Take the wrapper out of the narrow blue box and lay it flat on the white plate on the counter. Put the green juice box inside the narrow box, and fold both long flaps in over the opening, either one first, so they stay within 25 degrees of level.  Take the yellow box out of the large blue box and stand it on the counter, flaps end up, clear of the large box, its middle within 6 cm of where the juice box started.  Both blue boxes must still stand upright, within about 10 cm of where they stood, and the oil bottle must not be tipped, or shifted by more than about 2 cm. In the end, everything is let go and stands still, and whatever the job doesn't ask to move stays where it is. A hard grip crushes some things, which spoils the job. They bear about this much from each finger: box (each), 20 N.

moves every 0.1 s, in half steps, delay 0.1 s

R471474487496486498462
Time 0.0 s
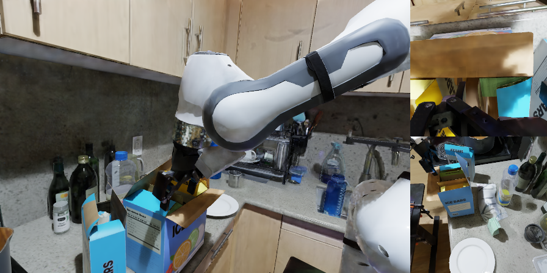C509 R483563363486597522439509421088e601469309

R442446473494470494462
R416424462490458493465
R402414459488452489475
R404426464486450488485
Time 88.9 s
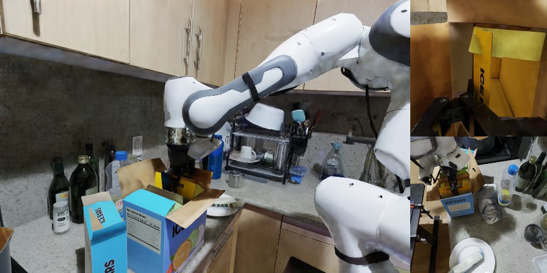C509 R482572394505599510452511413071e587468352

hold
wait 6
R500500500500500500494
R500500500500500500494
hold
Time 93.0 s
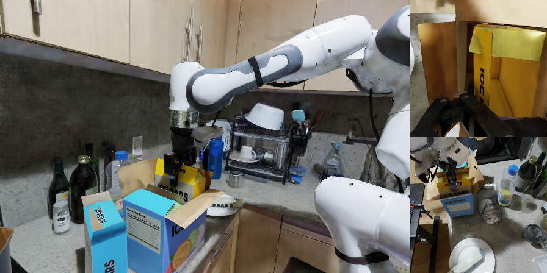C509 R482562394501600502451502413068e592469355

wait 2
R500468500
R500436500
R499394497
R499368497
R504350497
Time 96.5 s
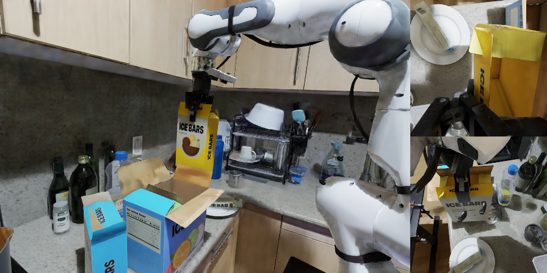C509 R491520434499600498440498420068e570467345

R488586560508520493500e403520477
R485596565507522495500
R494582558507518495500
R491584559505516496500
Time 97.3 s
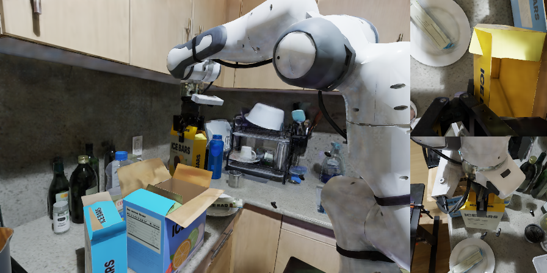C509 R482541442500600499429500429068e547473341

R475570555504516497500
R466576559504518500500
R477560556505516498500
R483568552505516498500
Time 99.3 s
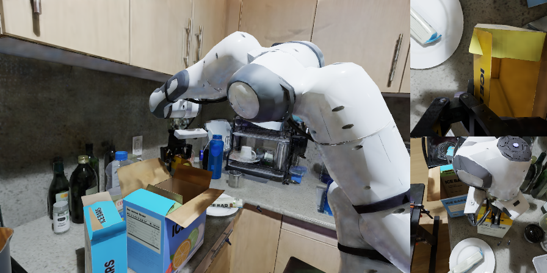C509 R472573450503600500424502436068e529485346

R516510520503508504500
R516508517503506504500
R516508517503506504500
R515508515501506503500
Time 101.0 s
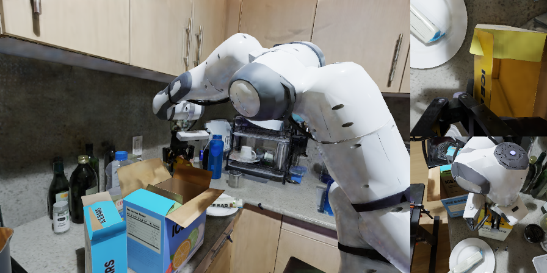C509 R474574452501600501421502438070e530485348

R501494503
R501488507
R501488507
R499490506
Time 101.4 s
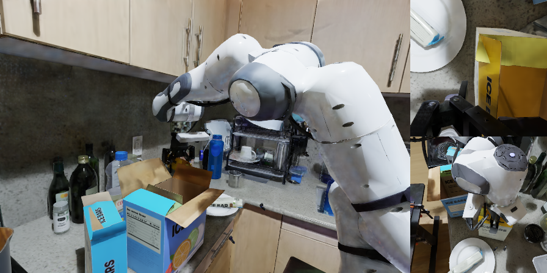C509 R474575451502600500421502438083e530485347

R499490506
R500494504
hold
hold
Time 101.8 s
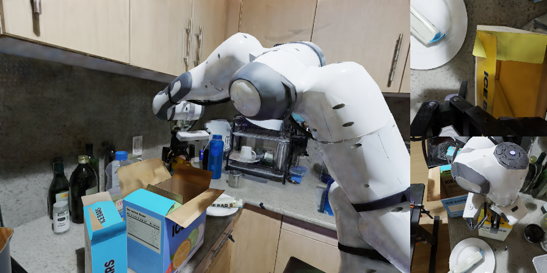C509 R474574452501600501421502438083e531485348

R501472498
R500444500
R498418499
R497404496
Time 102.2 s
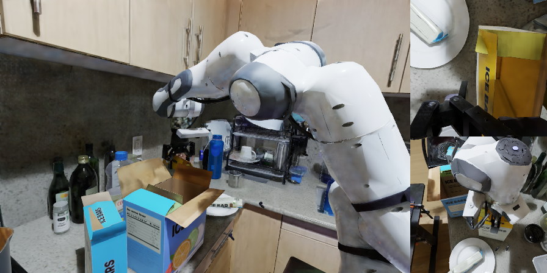C509 R474570453502600501422503438083e531484348

R508402489
R518404483
R538414471498500504500e568450484
R550420461e586442480
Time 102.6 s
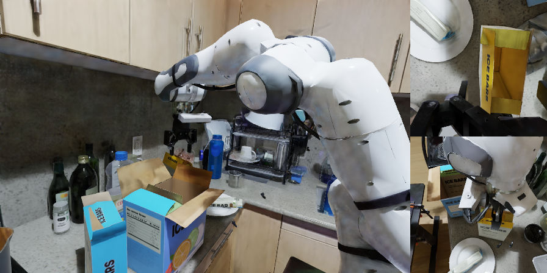C509 R476555452503600502421504438083e535481347

R561426451496500507500
R565432442493498508500
R544460449493498510500
R523486458493498510500
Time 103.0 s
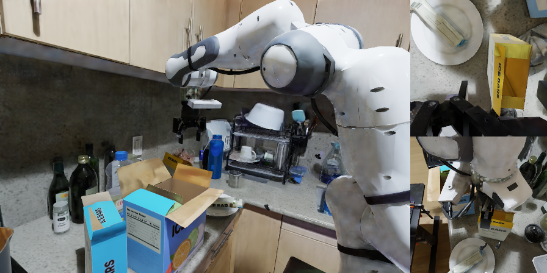C509 R485542449504600503421505439083e545474345

R505508469494498506500
R498518478
R492518485
R491516488
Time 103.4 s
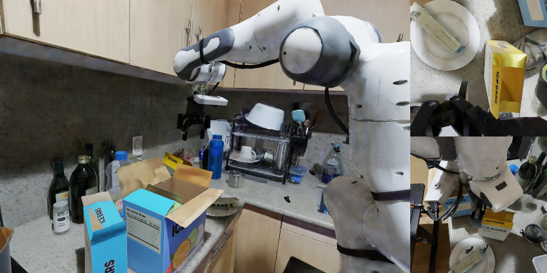C509 R488540446501600501421501439083e552471344

R492510493
R496504500
R498500504
R500498504
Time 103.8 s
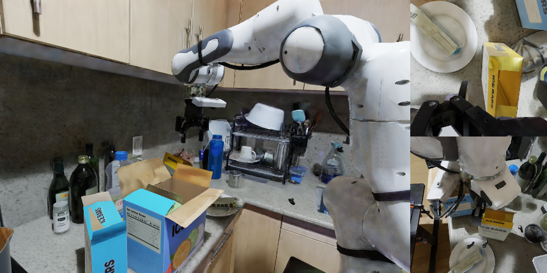C509 R487542444502600500422501438083e552471343

hold
hold
hold
hold
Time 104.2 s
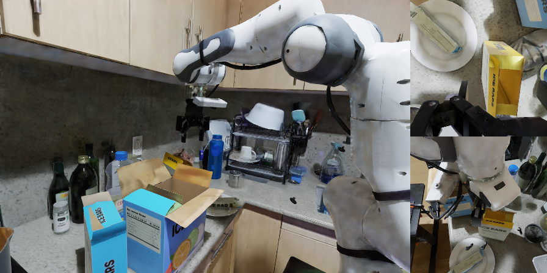C509 R487541445500600501421500438083e553471344

hold
hold
hold
hold
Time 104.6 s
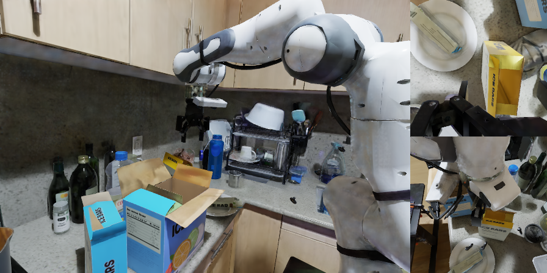C509 R487541445500600501421500438083e553471344

hold
hold
hold
hold
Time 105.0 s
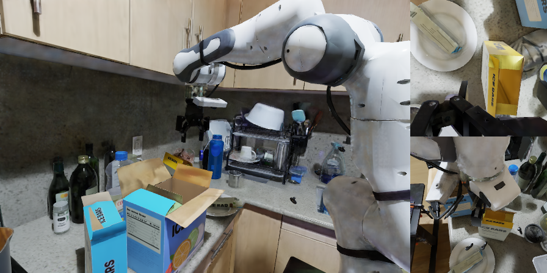C509 R487541445500600501421500438083e553471344

hold
hold
hold
hold
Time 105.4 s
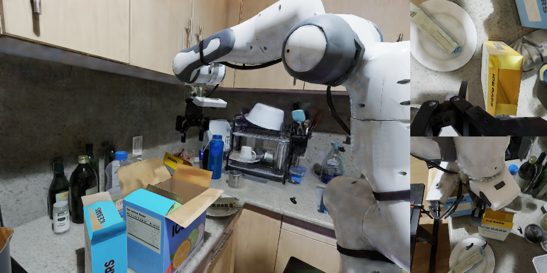C509 R487541445500600500421500438083e553471344

done
